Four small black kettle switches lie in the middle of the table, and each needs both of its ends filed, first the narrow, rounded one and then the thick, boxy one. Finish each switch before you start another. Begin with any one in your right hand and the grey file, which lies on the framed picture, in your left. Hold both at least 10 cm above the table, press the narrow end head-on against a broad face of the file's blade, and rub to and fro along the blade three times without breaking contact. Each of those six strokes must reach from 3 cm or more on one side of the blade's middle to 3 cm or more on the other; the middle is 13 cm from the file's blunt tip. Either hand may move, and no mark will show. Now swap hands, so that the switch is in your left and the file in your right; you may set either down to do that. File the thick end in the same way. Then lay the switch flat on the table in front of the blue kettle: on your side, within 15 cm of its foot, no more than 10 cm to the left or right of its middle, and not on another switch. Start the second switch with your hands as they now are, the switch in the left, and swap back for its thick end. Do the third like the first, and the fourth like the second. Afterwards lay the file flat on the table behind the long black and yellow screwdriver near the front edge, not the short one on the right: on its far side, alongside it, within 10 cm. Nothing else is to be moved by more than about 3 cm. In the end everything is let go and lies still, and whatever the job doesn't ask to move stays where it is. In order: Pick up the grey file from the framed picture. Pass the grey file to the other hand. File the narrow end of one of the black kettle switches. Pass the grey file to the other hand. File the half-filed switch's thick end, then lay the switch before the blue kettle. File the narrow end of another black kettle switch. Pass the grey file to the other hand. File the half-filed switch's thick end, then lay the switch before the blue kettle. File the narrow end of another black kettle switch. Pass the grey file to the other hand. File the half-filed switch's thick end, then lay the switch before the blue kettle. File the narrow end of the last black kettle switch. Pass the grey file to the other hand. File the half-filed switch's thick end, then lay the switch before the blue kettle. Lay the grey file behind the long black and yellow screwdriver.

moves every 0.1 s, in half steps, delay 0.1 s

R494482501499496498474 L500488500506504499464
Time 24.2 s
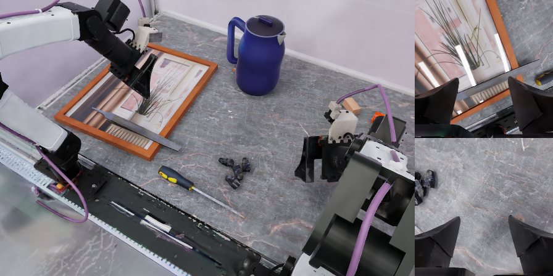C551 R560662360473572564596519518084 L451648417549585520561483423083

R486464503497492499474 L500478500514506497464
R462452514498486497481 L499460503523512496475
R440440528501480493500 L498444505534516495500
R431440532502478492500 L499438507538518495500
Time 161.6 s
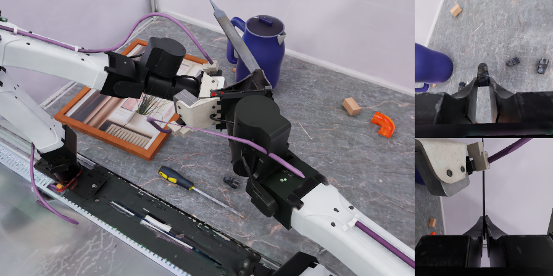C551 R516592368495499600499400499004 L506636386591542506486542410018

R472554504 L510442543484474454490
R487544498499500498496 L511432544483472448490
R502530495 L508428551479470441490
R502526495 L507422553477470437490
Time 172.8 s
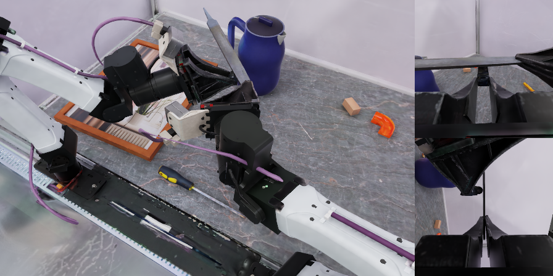C551 R512599369495498600499400498004 L508605382595473516516496401018

R504502500 L472492602493468495490
R504502500 L474494597493470495490
R504504500 L468494603499466498490
R504502500 L466494599504464500490
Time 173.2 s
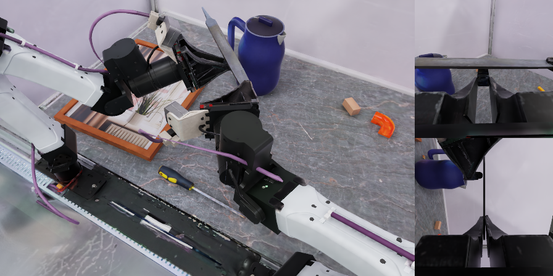C551 R512599369494498600499400498004 L506605393593473526526496403018

R504502500 L470494583515466503490
L478494563524470507490
R504500500 L495494512522486506490
L509496479516498505490
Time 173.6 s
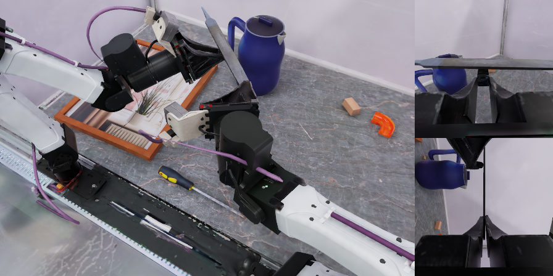C551 R512600369494498600499400498004 L503605401590473533535503406018

L518496449510508501490
L524496427507516501490
L523496430504520500490
L520496425502522499490
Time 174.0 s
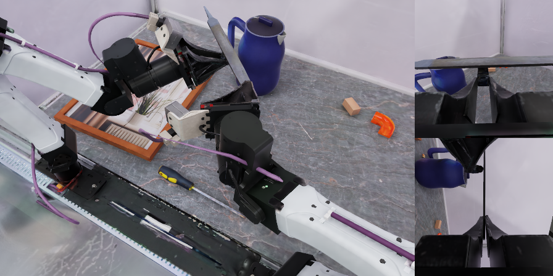C551 R512600369496498600500400498004 L505605395591473530533508406018

L519494419502526499490
R496500500 L518494421502526499490
R496500500 L516494413498530497490
R496500500 L516492409493532495490
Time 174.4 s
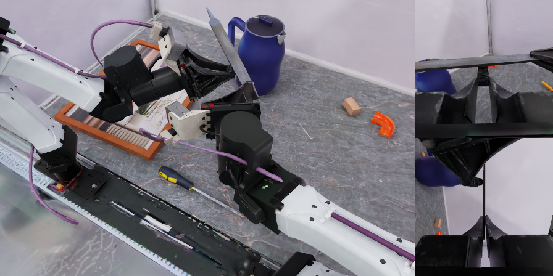C551 R513600369497499600499400499004 L508606385594473522524508403018

R496500500 L512492423493528495490
R496500500 L510490440483526494490
R496500500 L505492460473522492490
R496500500 L501490497473512492490
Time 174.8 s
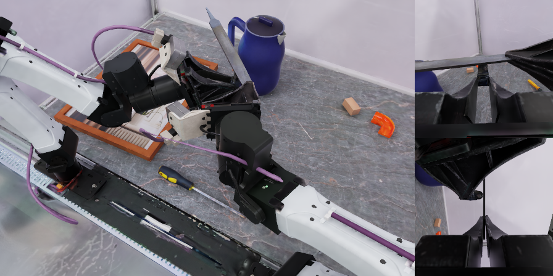C551 R513600369497499600499400499004 L509606377595473515517504401018

R496500500 L498492529477504492490
R496500500 L492492559485492494490
R496500500 L487492583490484494490
L486492586490478494490
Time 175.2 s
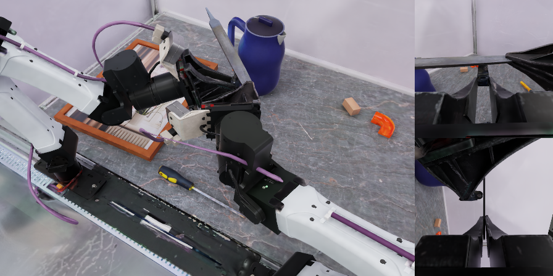C551 R513600369497499600499400499004 L509606378595473514513497401018

L480490591493474495490
L480490587493474495490
L478492588494472494490
L480490575494476494490
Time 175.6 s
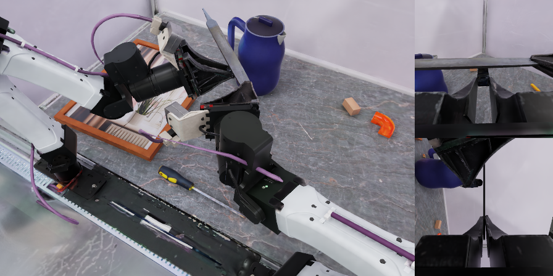C551 R512600369495499600499400499004 L507606388594474521521496402018

R504498500 L480490566497476495490
L480492564500478496490
L479492562501476497490
L480492559503478498490
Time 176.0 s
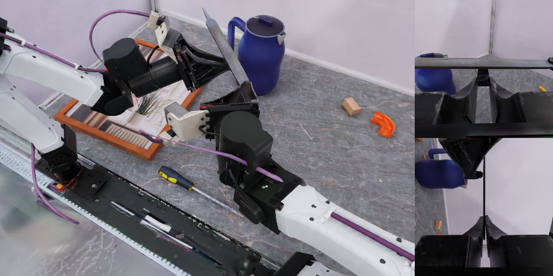C551 R512600369495499600499400499004 L506606393593473526526496403018

L482492554503478498490
L483494553503478498490
L482494551503480498490
L483494548504480500490
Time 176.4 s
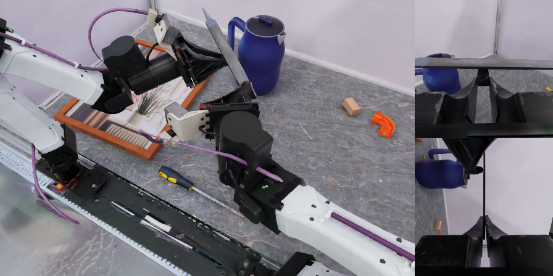C551 R512600369494499600499400499004 L505605397592473529530498404018

L483494548504480500490
L485494543503482498490
L487494539502484499490
L486494537501484497490
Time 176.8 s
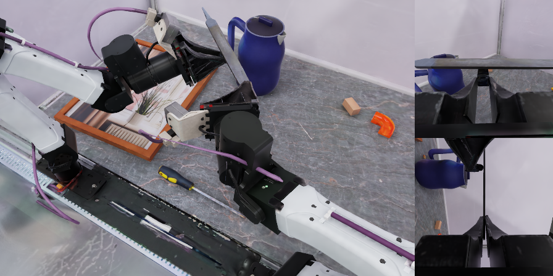C551 R512600369494499600499400498004 L504605399591473530532501405018

L487494535499484498490
L489494534499486498490
L489494534498486497490
L490494531498486497490
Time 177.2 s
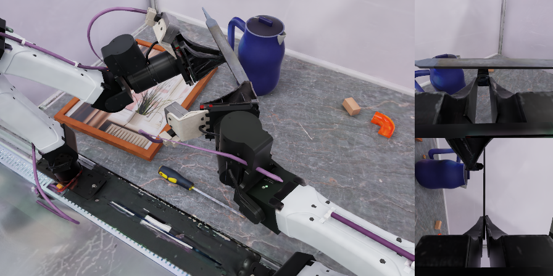C551 R512600369495499600499400499004 L504605400591473532533501406018

L493494520498490497490
L497494511
L498496508
L498496505
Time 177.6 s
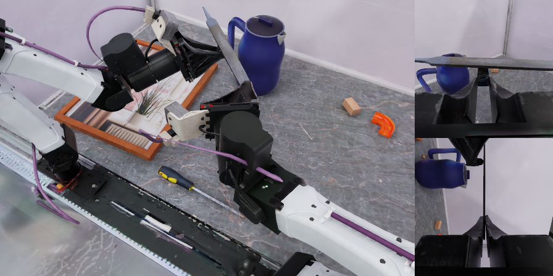C551 R512600369495498600499400498004 L503605403589472536537501407018

L499498503
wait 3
R500482500 L502520499498502505490
R500460500 L502542499496502509490
R502444499 L503572498495502519490
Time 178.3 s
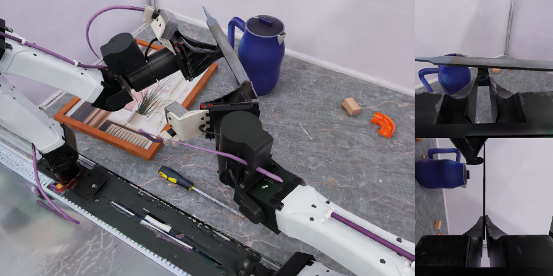C551 R512599369495499600499400499004 L502605403589472537539500408018

R503432498 L503602496491502530490
R504436495 L505618493491504537490
R533442489508502507497 L506632485492508552490
R561444482512506509497 L507644480495512565490
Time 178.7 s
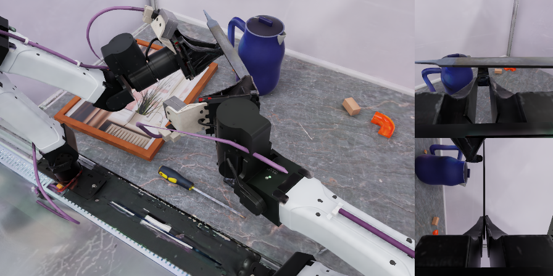C551 R512597369496505600494400504004 L502605405587472539541500409018

R563444481513506511497 L508640477493512566490
R571442479517504514497 L507632471493516566490
R565450480517500514497 L508616466494520563490
R572456481516498512497 L508612461496522564490
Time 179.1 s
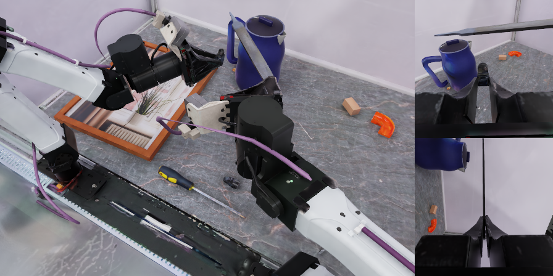C551 R524595367504506600494400506004 L503614406590487541542507410018

R553460484517496511497 L505606460494522556490
R547464485517494511497 L504612454494524558490
R543466487517490509497 L502616451493524561490
R554466486517490509497 L503614448493526566490
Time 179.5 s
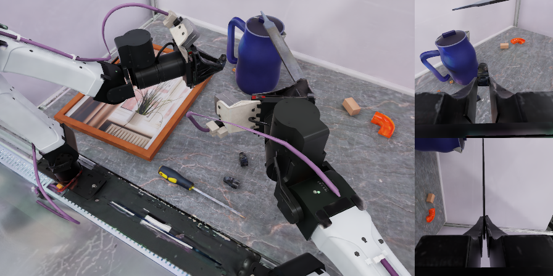C551 R537594364510506599495400507004 L504618407592499540540514409018

R553460484518492508497 L502618446494530572490
R532454487520488507497 L502630437494534579490
R497454499520482507497 L500644434490538585490
R478454505522478506497 L494644435489534575490
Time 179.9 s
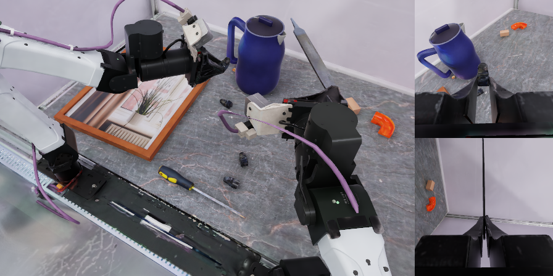C551 R550595361517509598498400509004 L506619406592514537533524409018

R472450507523480505497 L485638440487528562490
R475444505525484504497 L479636438485530563490
R483444503525488504497 L485632435486534570490
R485444502525490504497 L489636431486538578490
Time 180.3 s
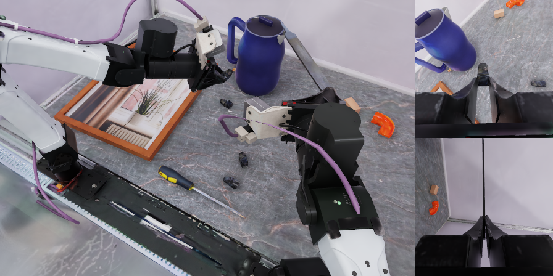C551 R548597361511510599498401511004 L507627405590530532524529407018

R487444501525492504497 L486642425484542582490
R493444499525496504497 L474634428482536571490
R497446499524498503497 L466634427481538572490
R499452498522500502497 L461632426482540574490
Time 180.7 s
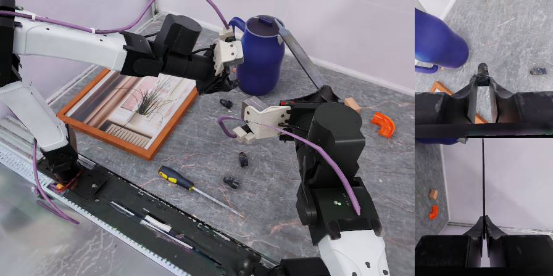C551 R547595361508508599499400508004 L510633403584549525509533406018

R500462500517500502497 L468630422479544578490
R502472499512502500497 L464634419477546582490
R502484499507502501497 L452622421477538570490
R502494499 L443620422475540571490
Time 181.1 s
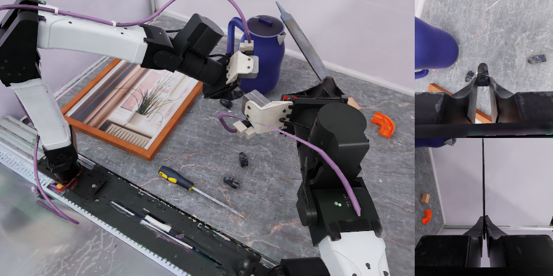C551 R547590361507500600500400500004 L514641401574566516492533406018

L439616419474540572490
L447610422471542571490
R503504501 L443606422472538566490
R503504501 L431602421470536562490
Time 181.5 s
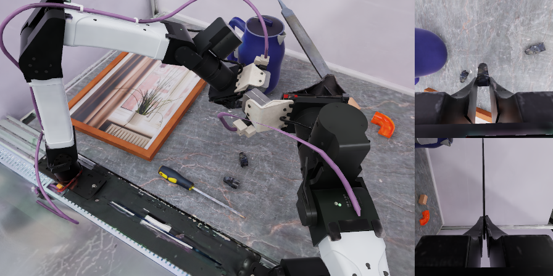C551 R546589361507498600500400498004 L515648400562578508476529407018

R503504501 L428590423470534558490
R503504501 L434580427471532555490
R503504501 L435578428470530553490
L431576429469526551490
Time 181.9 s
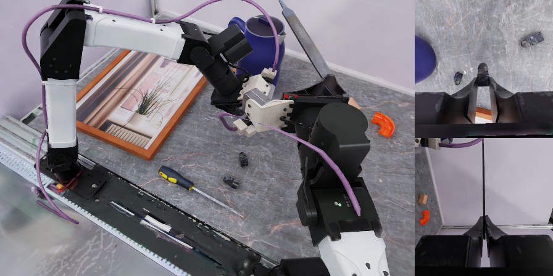C551 R547589361507498600500400498004 L515653399551586502465523409018

L429574430469524551490
L427572431468524550490
L430564431471522546490
L428558432470518542490
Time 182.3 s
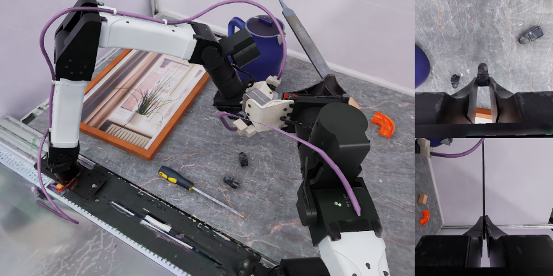C551 R547589361508498600500400498004 L515657399544590497458518411018

L428552432473514538490
L431546433473514533490
L434546434473512533490
L435546436473512533490
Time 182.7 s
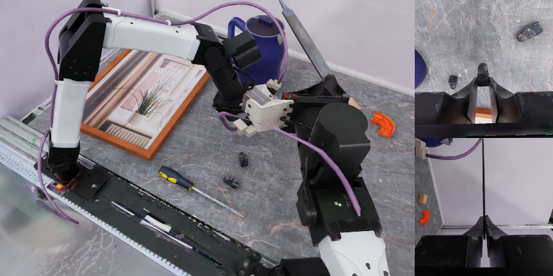C551 R547589361508499600500400499004 L514658398541591496456516412018

L436544437475510532490
L440540446478508530490
L447528458484506525490
L454520475488502520490
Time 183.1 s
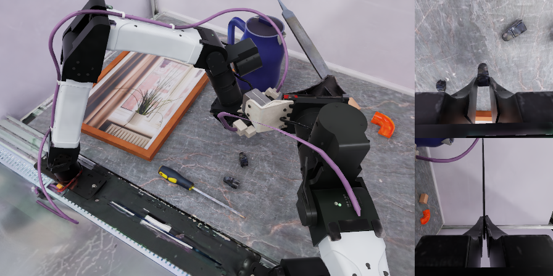C551 R547590361508499600500400499004 L511661393535593487451507413018

L463514486493500516490
L474508494497500511490
L484504500
L493500504
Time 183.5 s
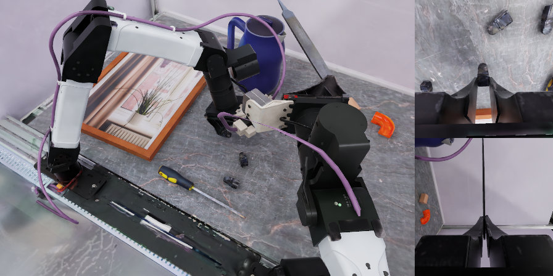C551 R547590361508499600500400499004 L506663390528595483450499413018

L500498504
L503498505
L503498505
L503498505
L503498505
L503498505
L505498504
L505498504
L505498504
L505498504
L504498503
L504498503
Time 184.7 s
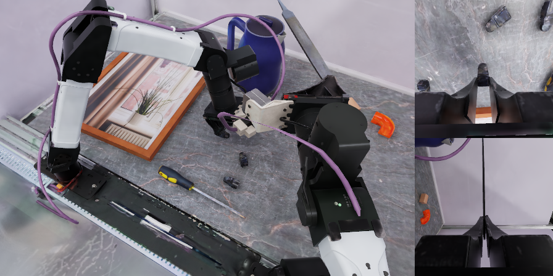C551 R547590361508499600500400499004 L505664389526595483450498414018

L504506503
L504514503
L503524501
L499532498
